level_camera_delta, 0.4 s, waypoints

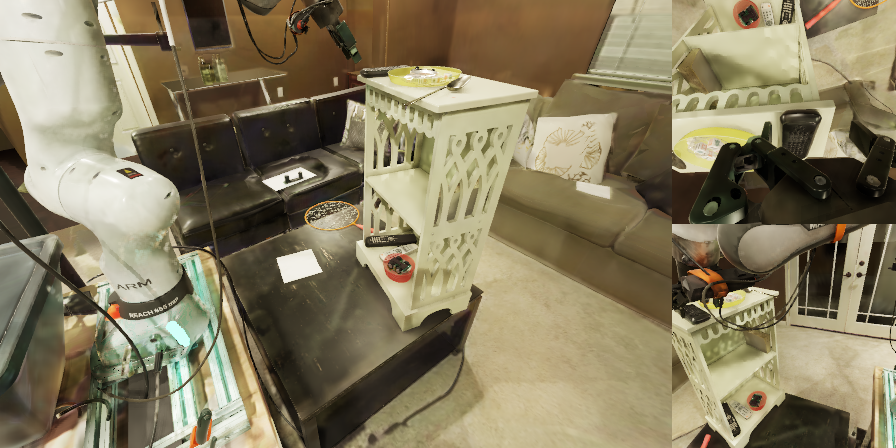R 49 110 968, 52 85 11, -21 0 98, 88. Camera 894, -2 58 82, 100 4 0

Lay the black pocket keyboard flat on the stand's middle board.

R509490502501501497500
